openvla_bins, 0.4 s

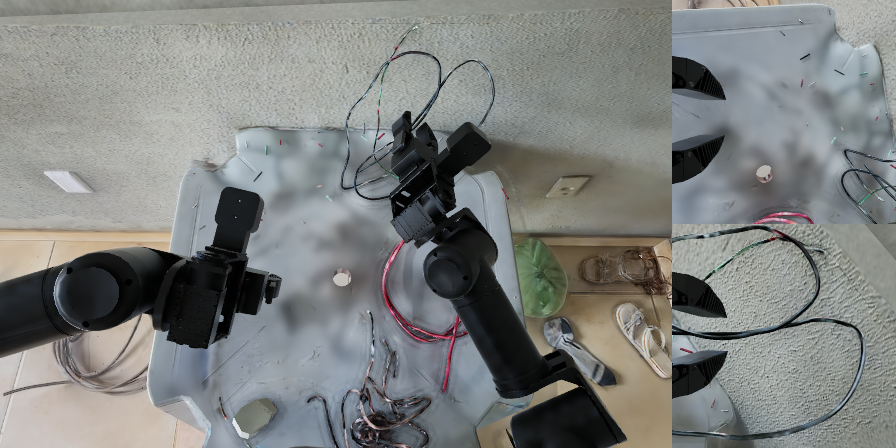R 144 -184 839, 4 -73 69, 80 43 41, 35. L -125 87 713, 8 4 100, 97 23 -9, 37. Camera 848, 1 -40 -91

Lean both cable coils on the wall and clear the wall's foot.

128 136 120 128 128 128 98 137 127 131 128 128 128 98
